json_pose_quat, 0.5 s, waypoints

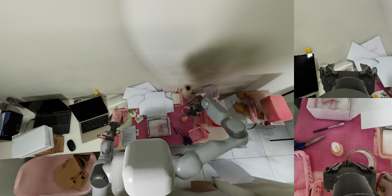R 396 -449 67, -4 27 -96, 99 10 -1, 8. L 413 209 212, 95 -17 -25, -17 -98 1, 89. Camera 69 -42 1364, 38 -2 -92, -8 -100 -1
{"right": {"position": [0.396, -0.449, 0.067], "rotation": [0.107, -0.663, -0.736, -0.088], "gripper": 0.008}, "left": {"position": [0.413, 0.209, 0.212], "rotation": [0.057, 0.789, -0.066, 0.608], "gripper": 0.089}}

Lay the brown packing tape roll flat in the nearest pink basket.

{"right": {"position": [0.401, -0.448, 0.093], "rotation": [0.104, -0.663, -0.735, -0.095], "gripper": 0.000}}
